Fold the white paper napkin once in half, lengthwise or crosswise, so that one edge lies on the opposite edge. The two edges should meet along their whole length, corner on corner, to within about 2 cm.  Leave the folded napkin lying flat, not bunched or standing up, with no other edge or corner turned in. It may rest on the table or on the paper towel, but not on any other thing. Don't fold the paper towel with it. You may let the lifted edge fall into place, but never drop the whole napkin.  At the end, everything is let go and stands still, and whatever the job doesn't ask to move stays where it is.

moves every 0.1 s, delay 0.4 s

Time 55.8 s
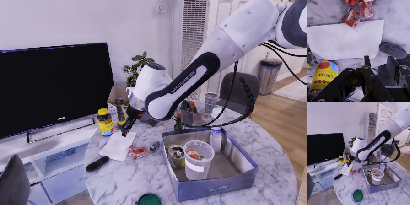C526 R465611397457590511472499404033e589502352

R496498503
R497498502
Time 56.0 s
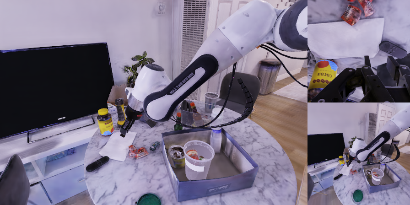C526 R464612397457589511473499404033e589504353

R498498502
R498498501
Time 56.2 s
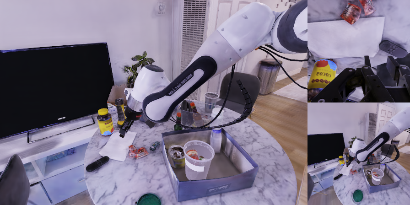C526 R463612397456589511473499404033e588505353

hold
hold
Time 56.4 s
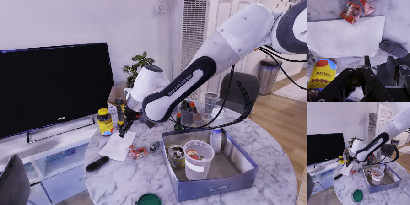C526 R462612398456589511474499404033e588505353

hold
hold
